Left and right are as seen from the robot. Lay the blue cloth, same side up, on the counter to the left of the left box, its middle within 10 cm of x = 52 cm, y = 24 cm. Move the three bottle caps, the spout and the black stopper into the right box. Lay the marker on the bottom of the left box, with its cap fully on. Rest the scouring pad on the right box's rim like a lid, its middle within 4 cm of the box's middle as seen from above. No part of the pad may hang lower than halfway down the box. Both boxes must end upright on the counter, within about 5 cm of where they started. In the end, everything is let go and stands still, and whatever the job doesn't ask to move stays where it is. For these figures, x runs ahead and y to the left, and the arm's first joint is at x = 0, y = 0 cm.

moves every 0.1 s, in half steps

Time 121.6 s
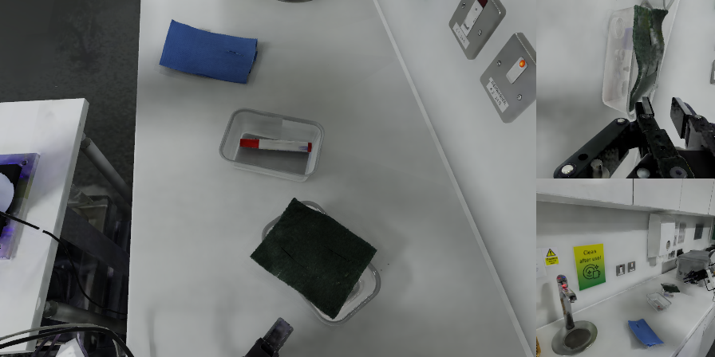C563 R504609255556543571525410535025e396531290

R475414482
R485446495
R489464502
R491472505
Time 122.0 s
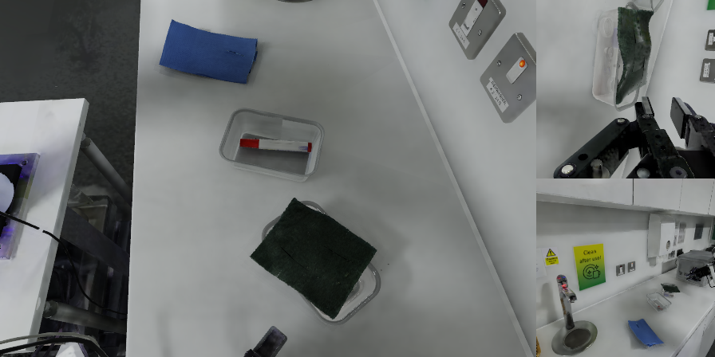C563 R502603254555543572525410534025e394529290

R493472504
R494472500
R496476498
R497484500
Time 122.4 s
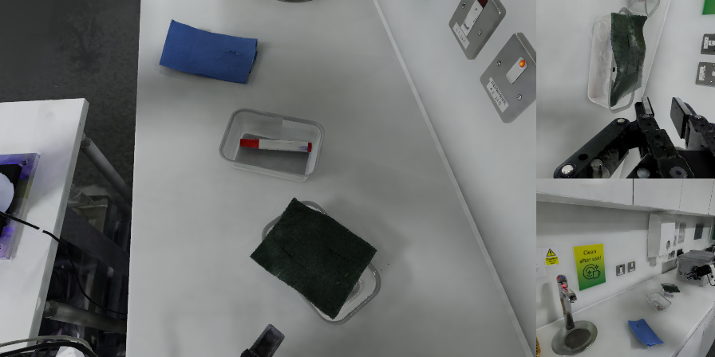C563 R501601254554542573525409534025e394529290

R499494501
hold
R501504501
R501504501
